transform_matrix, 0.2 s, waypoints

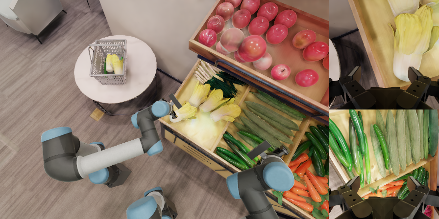R 562 -442 550, 50 -23 -83, 80 -25 55, 85. L 577 90 361, 42 5 -90, -32 -93 -20, 85. Camera 243 -92 1298, 30 20 -93, 56 -83 0
right matrix: 0.337 0.797 0.501 0.562 0.940 -0.254 -0.228 -0.442 -0.055 0.548 -0.834 0.550; gripper: 0.085
left matrix: 0.846 -0.324 0.424 0.577 -0.377 -0.925 0.046 0.090 0.377 -0.199 -0.905 0.361; gripper: 0.085

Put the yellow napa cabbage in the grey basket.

right matrix: 0.337 0.797 0.501 0.562 0.940 -0.253 -0.229 -0.442 -0.055 0.548 -0.834 0.550
left matrix: 0.779 -0.488 0.394 0.535 -0.530 -0.848 -0.003 0.042 0.336 -0.206 -0.919 0.356
